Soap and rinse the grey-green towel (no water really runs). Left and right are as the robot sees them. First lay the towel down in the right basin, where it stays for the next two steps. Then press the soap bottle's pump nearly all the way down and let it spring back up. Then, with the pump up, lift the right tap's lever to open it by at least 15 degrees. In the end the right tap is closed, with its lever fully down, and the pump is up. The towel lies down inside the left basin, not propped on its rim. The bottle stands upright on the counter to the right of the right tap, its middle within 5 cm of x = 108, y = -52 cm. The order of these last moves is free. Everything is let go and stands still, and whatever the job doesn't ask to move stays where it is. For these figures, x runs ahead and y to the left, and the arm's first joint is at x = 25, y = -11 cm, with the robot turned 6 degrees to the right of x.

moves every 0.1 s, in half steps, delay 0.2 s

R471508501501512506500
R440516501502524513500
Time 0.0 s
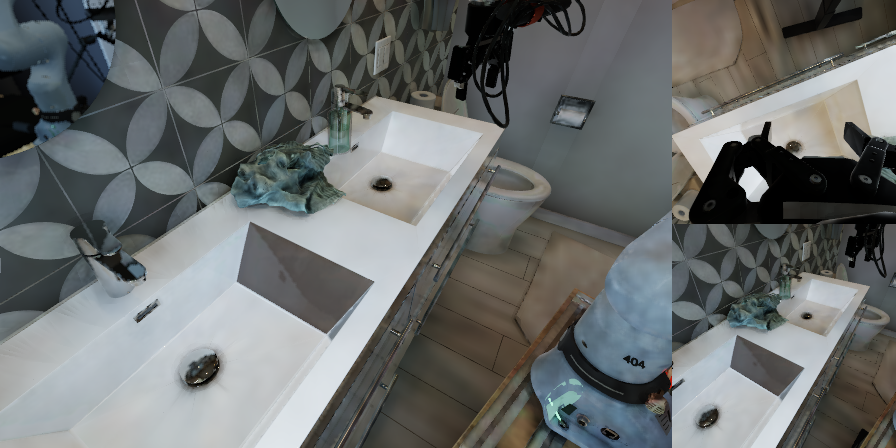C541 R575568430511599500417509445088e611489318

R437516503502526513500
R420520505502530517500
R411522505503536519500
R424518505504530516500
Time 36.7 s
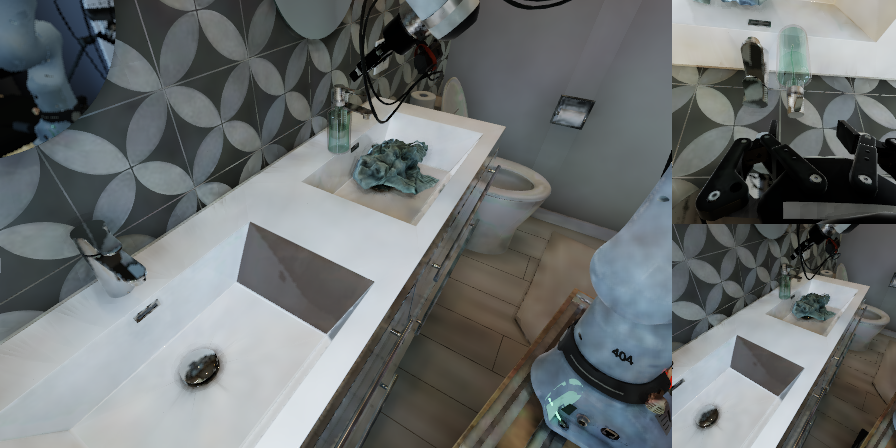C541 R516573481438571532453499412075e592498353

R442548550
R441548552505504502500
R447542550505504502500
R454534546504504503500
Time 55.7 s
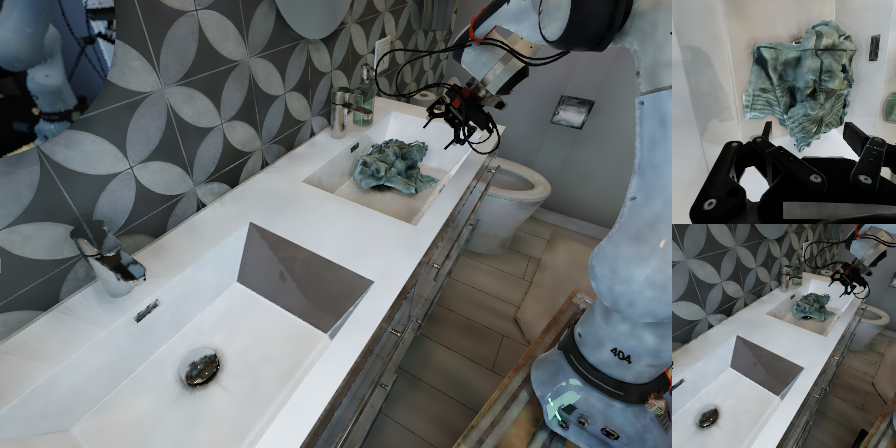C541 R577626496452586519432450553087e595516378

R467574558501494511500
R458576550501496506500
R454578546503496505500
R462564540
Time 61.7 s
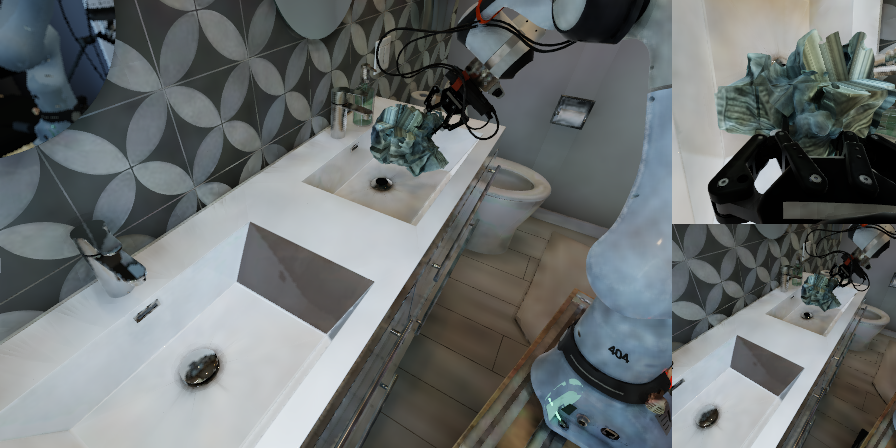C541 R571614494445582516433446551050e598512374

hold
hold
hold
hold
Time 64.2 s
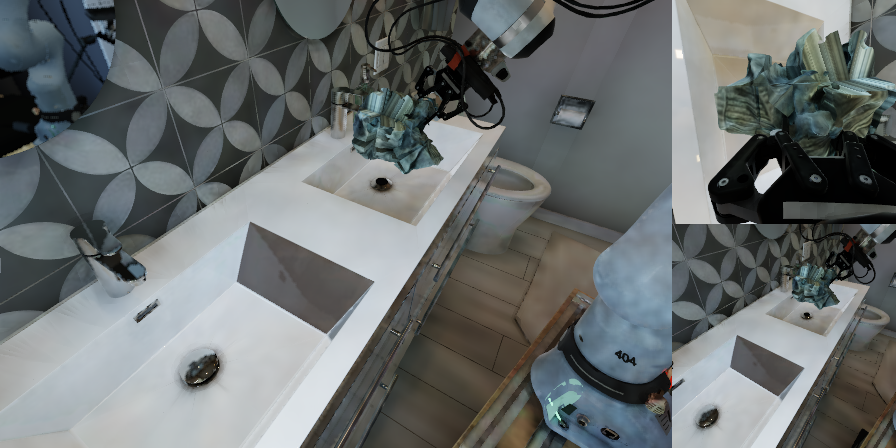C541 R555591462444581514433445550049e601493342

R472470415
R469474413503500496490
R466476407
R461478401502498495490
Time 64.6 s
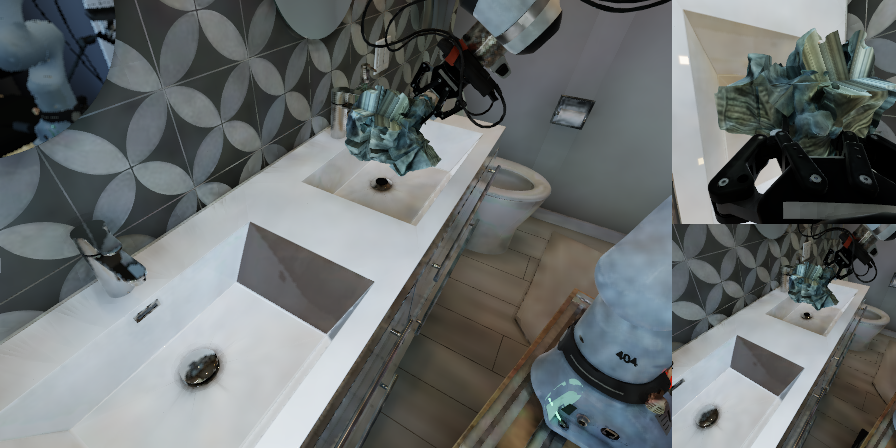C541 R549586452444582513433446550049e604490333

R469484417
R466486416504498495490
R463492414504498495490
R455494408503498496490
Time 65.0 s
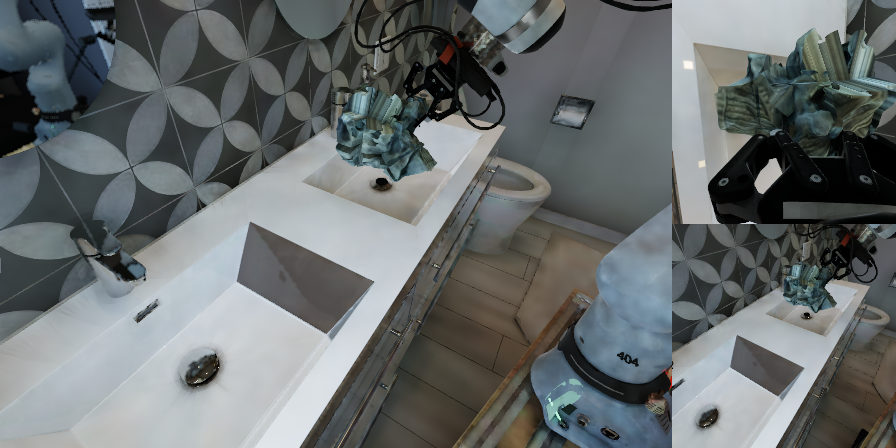C541 R543583441444582511431446548049e606489325

R464496422
R463498423503498496490
R463498420504496495490
R455500413504496495490
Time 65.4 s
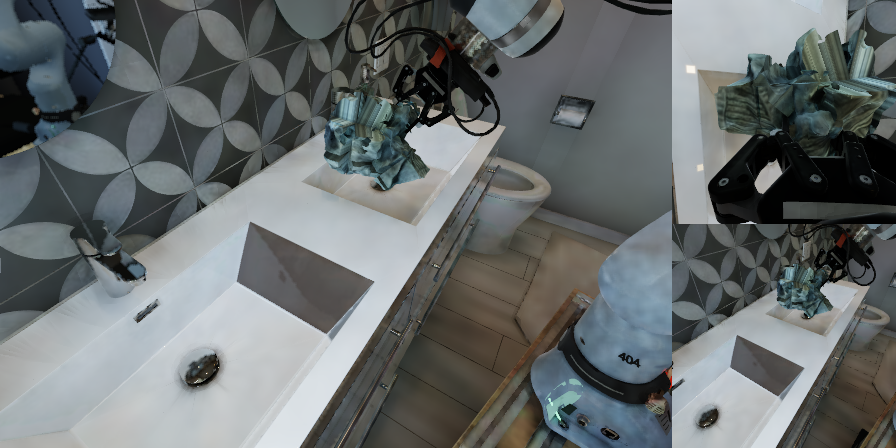C541 R536582431444582509429447546049e608489318

R465500428504498495490
R464500424504498495490
R463500423504496495490
R456502415504496495490
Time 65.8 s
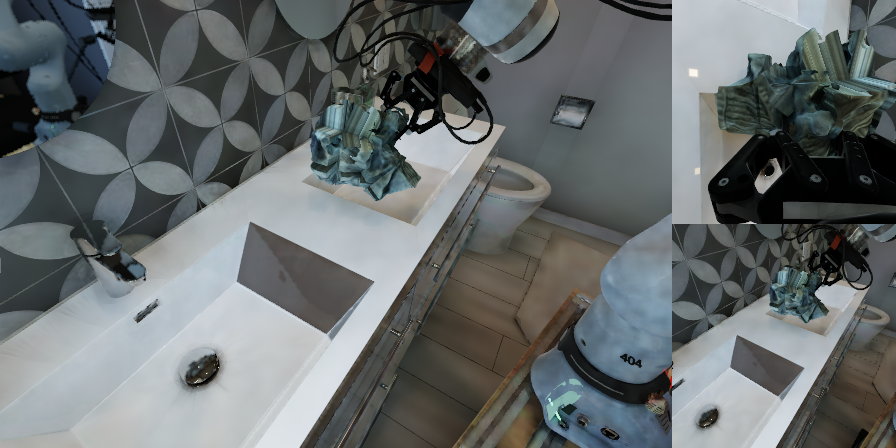C541 R529582421445583507427448544049e609489313

R469502431504498495490
R467502427503498496490
R464502426503496496490
R458502418503496496490
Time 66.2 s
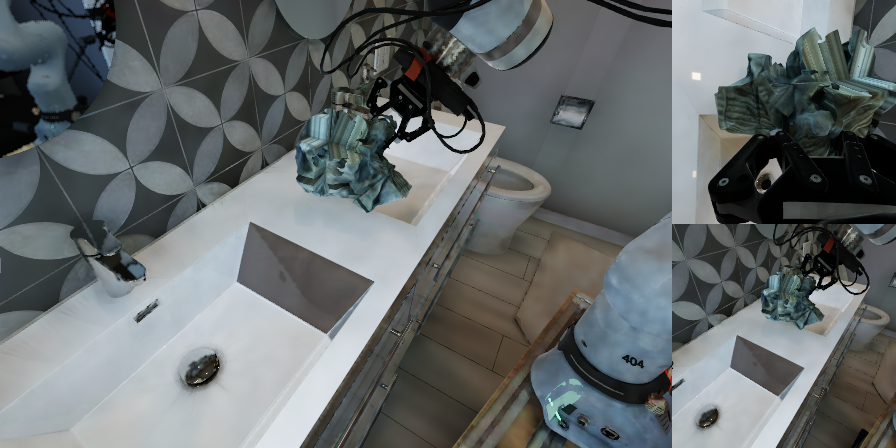C541 R522582412445584504425449541049e610490310

R467502431
R464500431505498497490
R464500429505498497490
R457502421504496498490
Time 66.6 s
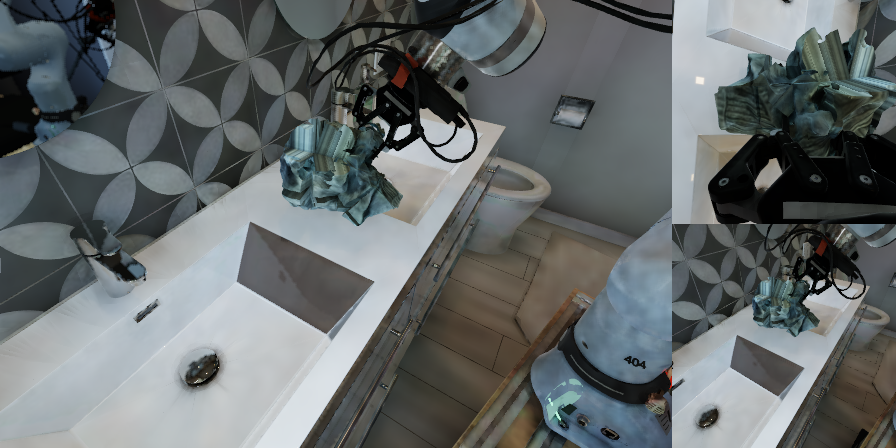C541 R515582402447584501422450538049e612490306

R466502434
R464502433504498500490
R462502430504498500490
R455502422503496501490
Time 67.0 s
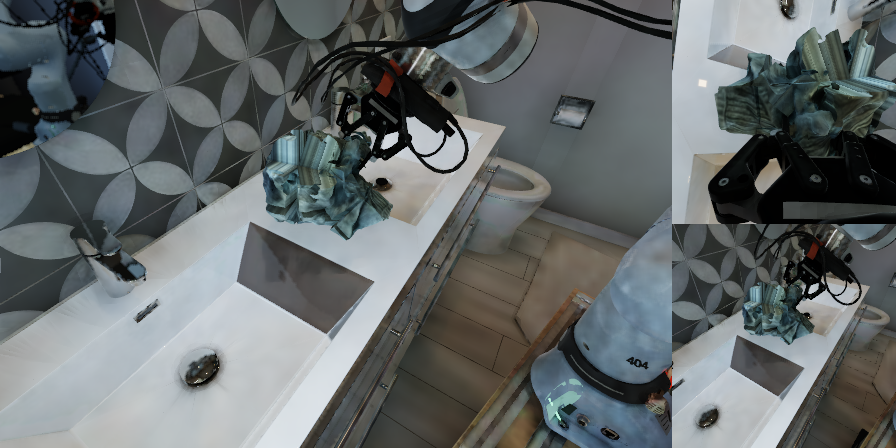C541 R508582393448585499420451534049e612491304

R465500435
R462500434503500501490
R458500432503500501490
R452500424503498501490
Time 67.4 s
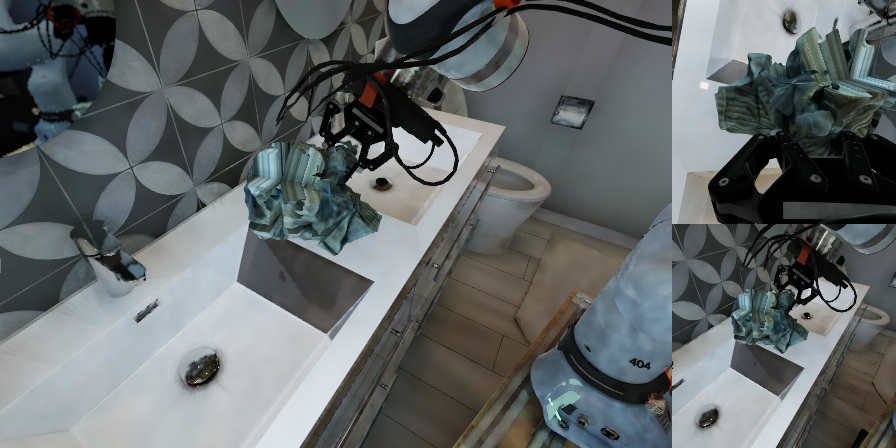C541 R501582383449586496417452530049e613491303

R461498437
R458496436501498502490
R453496434499498503490
R445494427499496503490
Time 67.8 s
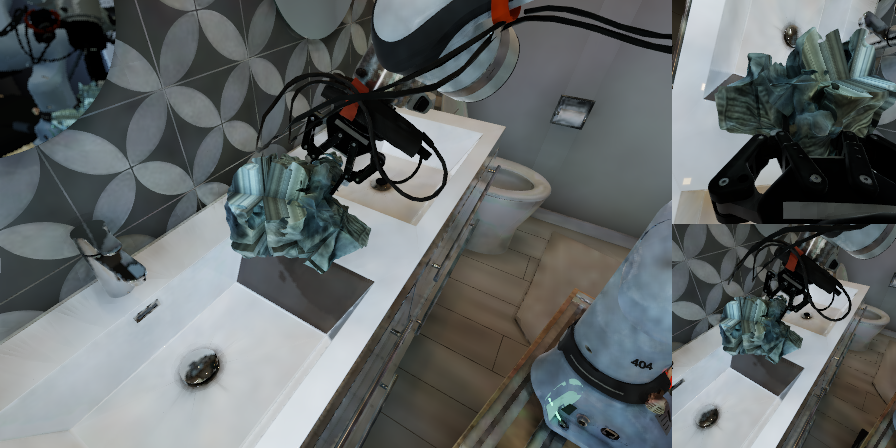C541 R494583373451587495416454527049e612491302

R451496440
R447500440499498503490
R443504437499498503490
R435506430499496503490
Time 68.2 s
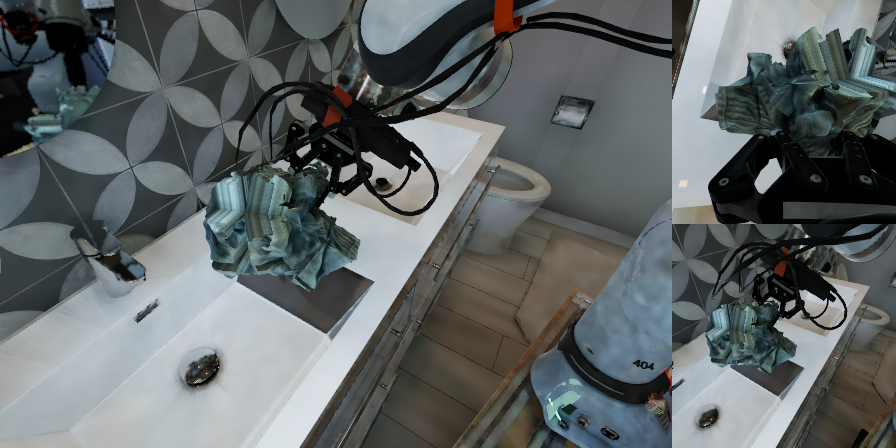C541 R489582363452587493414454524049e612491301

R444506443
R441512442
R439518442499500503490
R432524434498498501490
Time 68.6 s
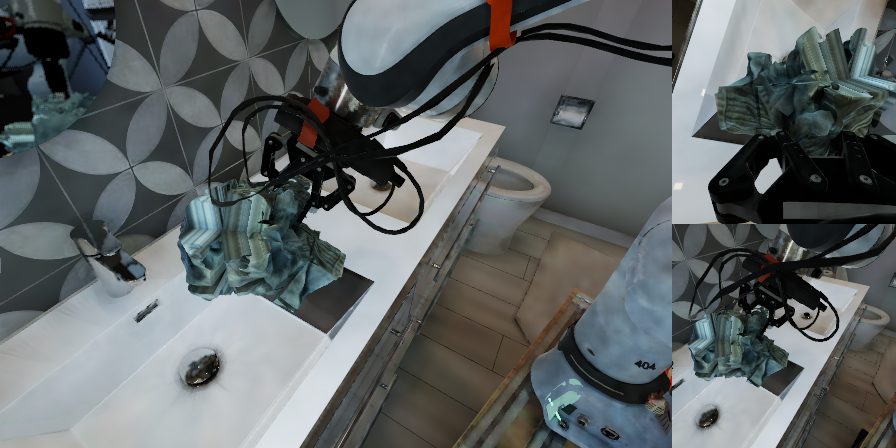C541 R482582354452587491413455521049e610491302

R443522446
R443528446
R440534448499500503490
R436542441
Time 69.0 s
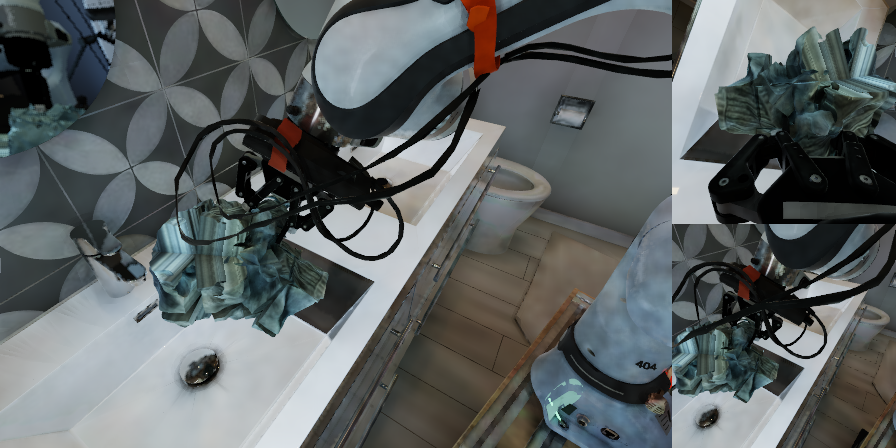C541 R475585345453588490413455519049e607490304

R446536451500500500490
R446542451
R443546455
R438554449501500502490
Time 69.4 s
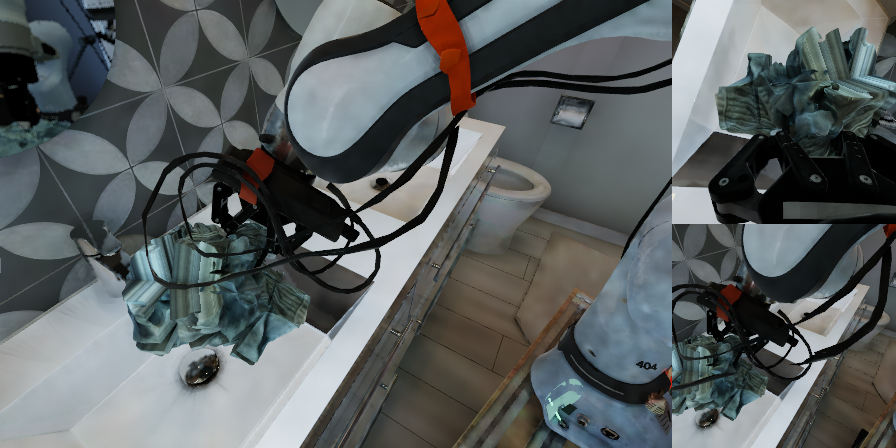C541 R467590337453587489412455518049e600490308

R448546459
R447552458
R445556458
R440564452
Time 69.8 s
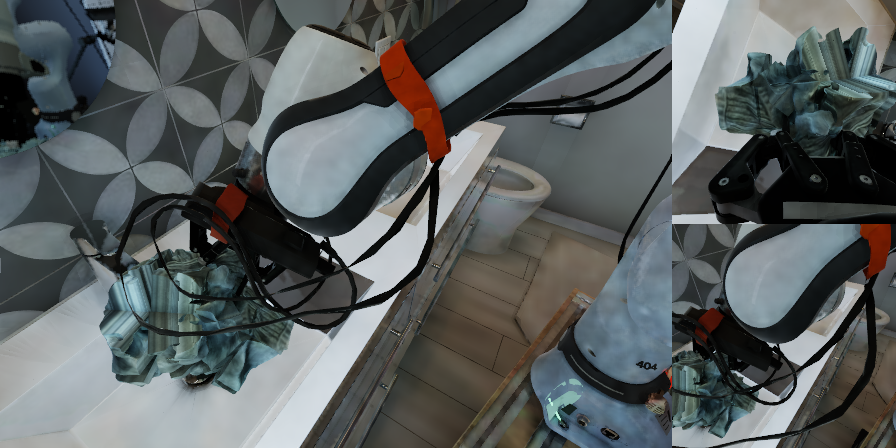C541 R461597330454588488412456517048e593491314

R450552460
R447554458
R443556455
R439562446
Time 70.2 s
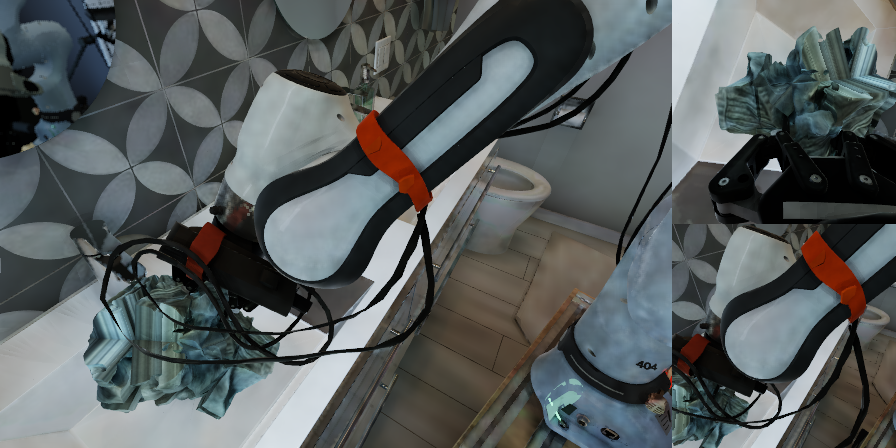C541 R455605325454588489412456517048e584493321

R449552454
R467566465496502500490
R481576480496502497490
R487576488
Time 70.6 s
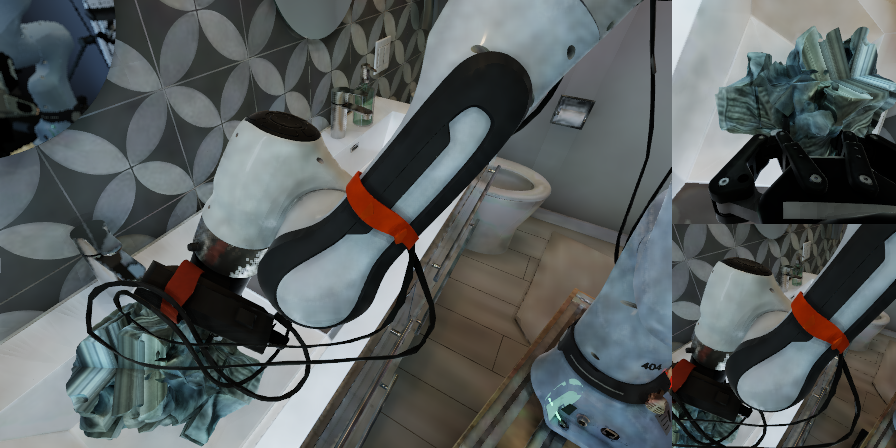C541 R449613319454588489412456517048e574496328

R506576504497502495490
R523572515496502493490
R531560520496502493490
R528556537497500495490
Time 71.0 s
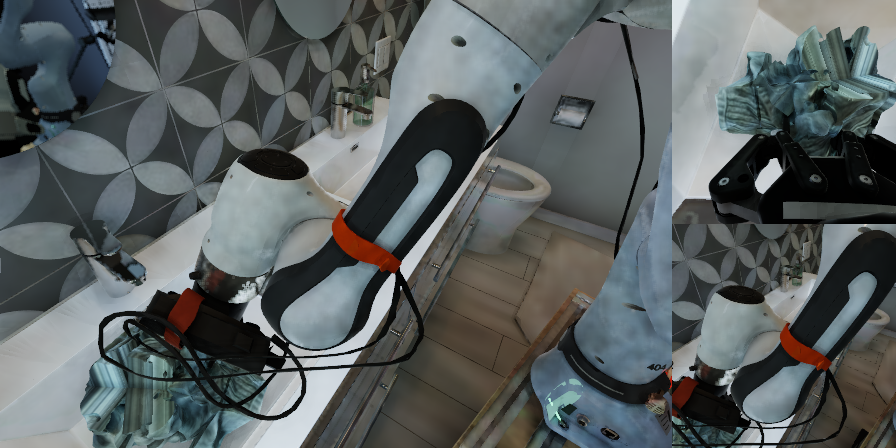C541 R449625319458590488410461518048e567501331

R527558549499498494490
R523548540500496496460
R511546539500496496460
R502540535498496496460
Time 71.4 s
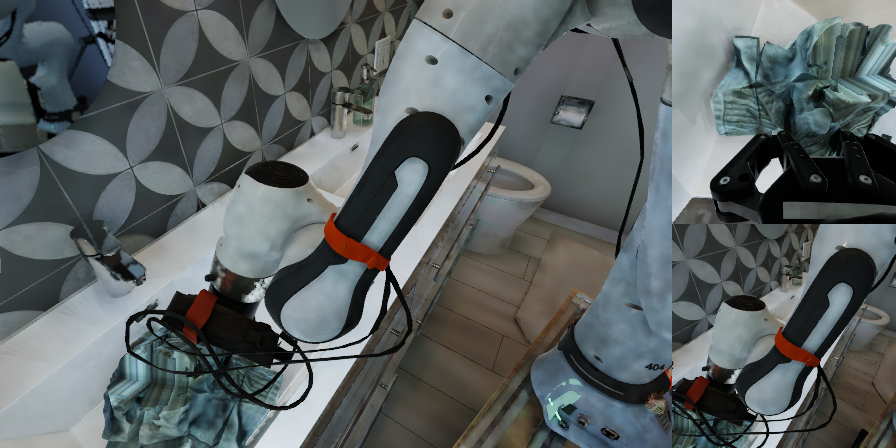C541 R452634325462592487409465521046e564503335

R498538530
R497528520
R496524518
R493518517501496497490
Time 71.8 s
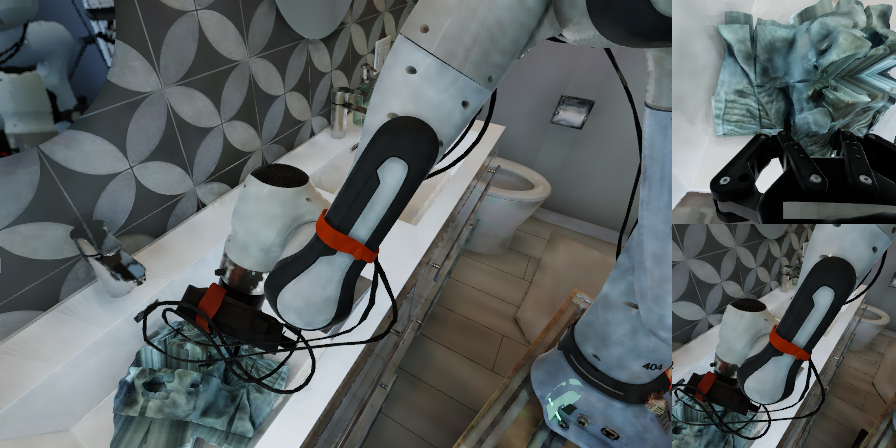C541 R453639331464592486408467521046e562506340

R493514517
R495512516
R492510515
R493510517
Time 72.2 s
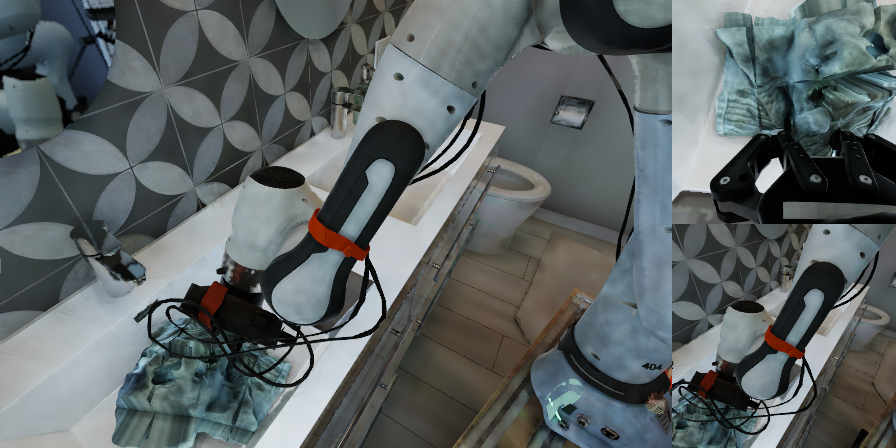C541 R453642334465593486408469521046e560508342

R493512522
R492514524502496499490
R492514524502496499517
R492512524502498499517
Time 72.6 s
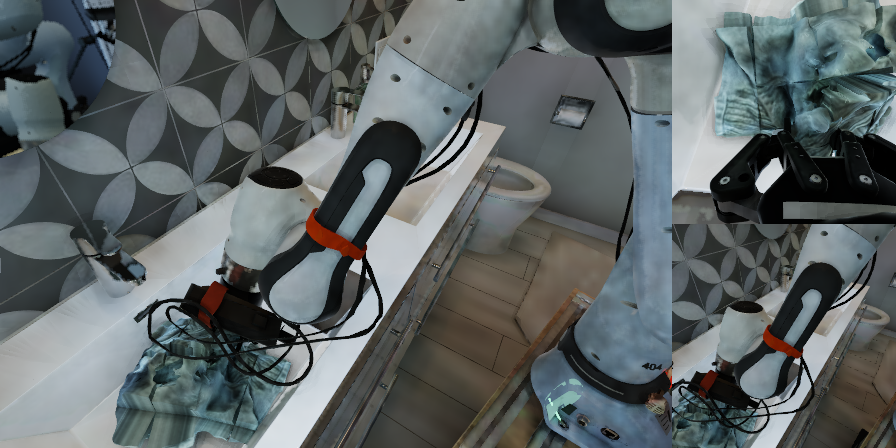C541 R452643334466593486407469521046e559509343

R491510522503498501517
R494512519503498501512
R497510508
R501508502
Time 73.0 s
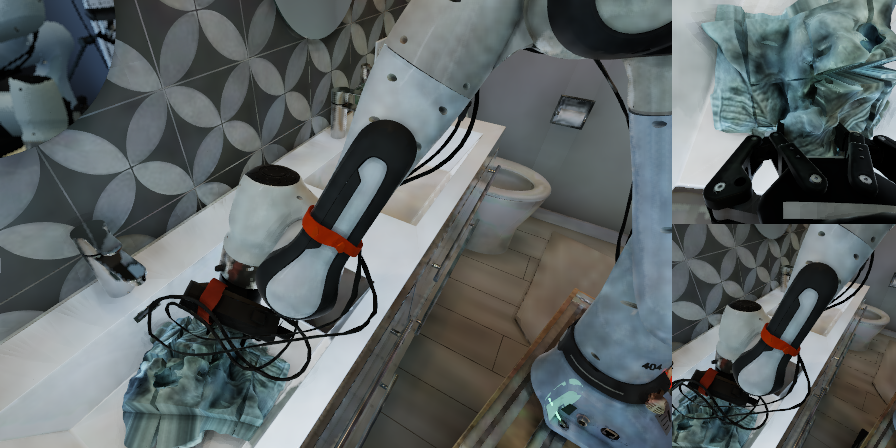C541 R451643337466593486407469521061e559509343

R501506502
R503506501
R503504501
R503504501
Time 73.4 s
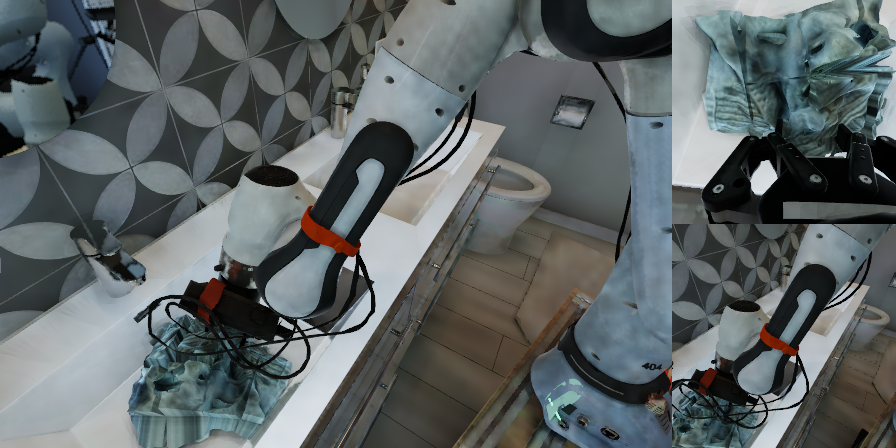C541 R451644337466593486407469520063e558510344

R503504501
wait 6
R517468503
R533436503
R547404505
R562378502
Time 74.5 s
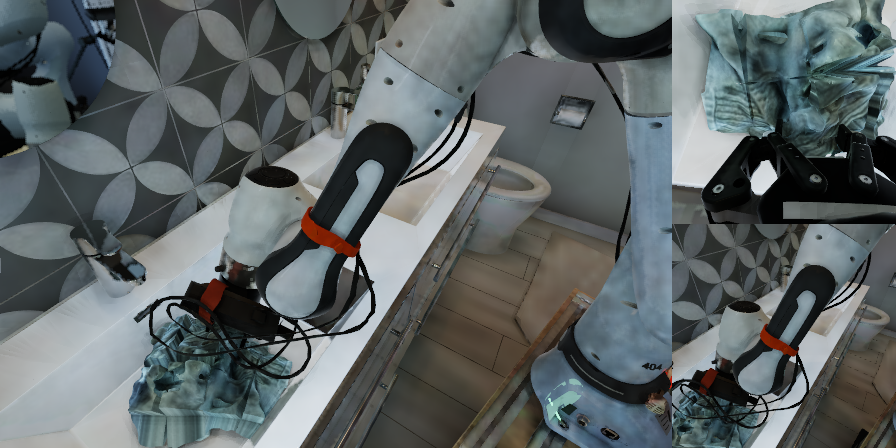C541 R451645337466593486407469519063e558510344

R571354493501500497508
R577342483501500497508
R567378481503500496514
R570382475504498495508
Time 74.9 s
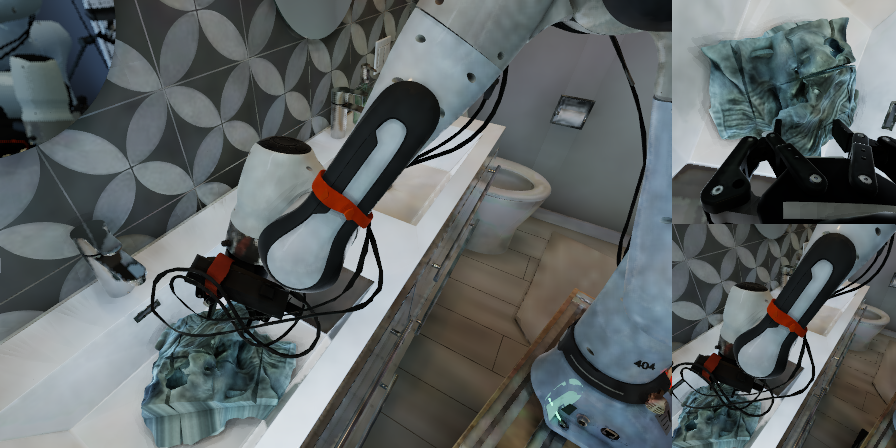C541 R455631339465592484407468520068e568503342

R573384472504498495506
R573370467504498495508
R573356467504500495509
R562390473505500497506
